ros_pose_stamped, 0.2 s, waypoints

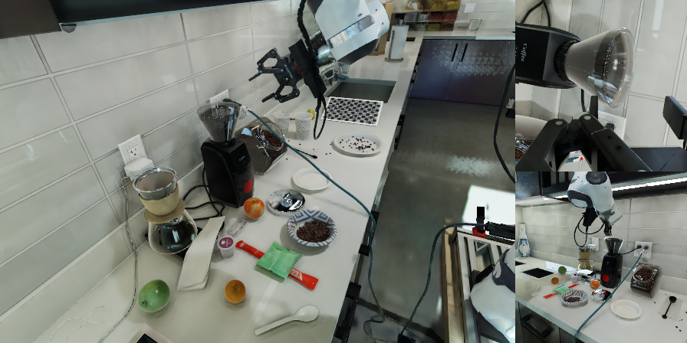R 675 -142 398, 84 23 -50, 48 13 87, 64. Camera 303 534 626, 42 -72 -55, -88 -47 -6
pose: {position: {x: 0.6753, y: -0.1418, z: 0.3979}, orientation: {x: 0.525, y: 0.688, z: 0.398, w: 0.304}}
gripper: {position: 0.0642}

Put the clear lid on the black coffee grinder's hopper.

pose: {position: {x: 0.6746, y: -0.1415, z: 0.3999}, orientation: {x: 0.525, y: 0.687, z: 0.398, w: 0.306}}
gripper: {position: 0.0636}
